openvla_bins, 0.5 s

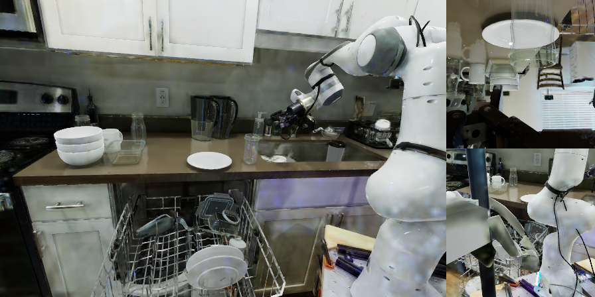R 209 -102 972, -87 49 -7, 26 33 -91, 85. Camera 390, 6 -94 -33

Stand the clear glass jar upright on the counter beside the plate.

128 128 128 128 128 128 254
